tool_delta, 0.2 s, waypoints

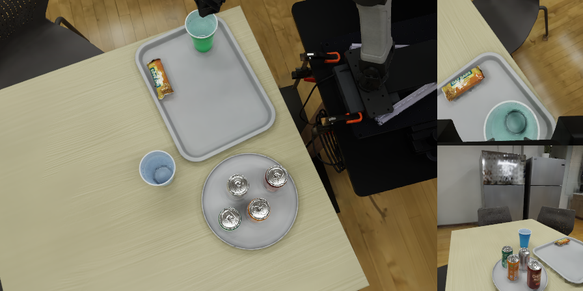R -44 916 615, -62 79 2, 17 11 98, 34. Camera 1104, -1 97 25, 100 1 0

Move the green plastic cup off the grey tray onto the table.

R490532508504499495500
